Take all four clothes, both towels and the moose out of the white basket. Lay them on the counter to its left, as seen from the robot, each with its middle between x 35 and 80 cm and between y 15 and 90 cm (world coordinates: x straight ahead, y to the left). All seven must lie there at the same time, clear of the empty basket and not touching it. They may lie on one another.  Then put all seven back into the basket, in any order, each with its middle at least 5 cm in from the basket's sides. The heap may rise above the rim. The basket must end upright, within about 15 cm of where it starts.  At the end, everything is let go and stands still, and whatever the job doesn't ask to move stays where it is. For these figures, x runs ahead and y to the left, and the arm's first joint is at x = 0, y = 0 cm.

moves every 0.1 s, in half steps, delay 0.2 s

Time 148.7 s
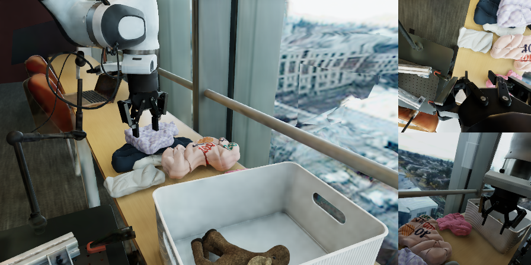C523 R457581434498600501570500572060e405457344

R482502545497524497500
R488502542497520497500
R491504537495516497500
R496504534495514497500
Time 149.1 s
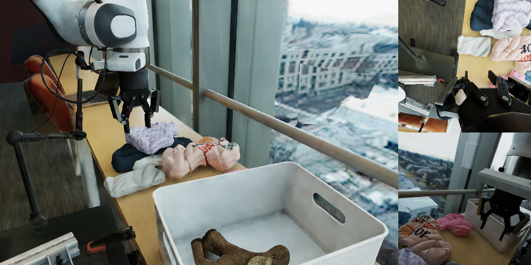C523 R452580439499600501577500563060e404457345

R497504530495514497500
R498502527495512497500
R498502527495512497500
R498500525495510497500
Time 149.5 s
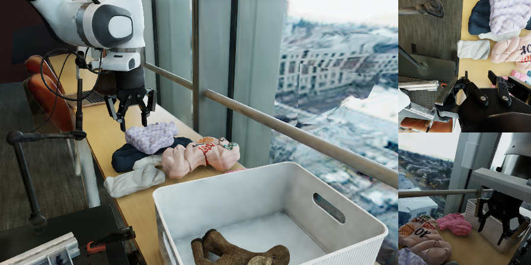C523 R449580442499600501581500558060e404457347

R498502525495510497500
R501502522495508497500
R506502517495506497500
R510500514495504497500
